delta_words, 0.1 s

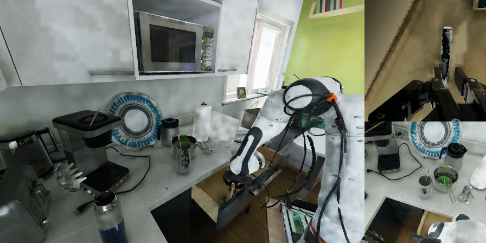R 317 714 692, 0 100 0, -92 0 40, 25. Camera 565, 0 36 93, 100 -1 0

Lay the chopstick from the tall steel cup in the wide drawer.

R right 3 up 30 near 7 tipaway 0 open 1
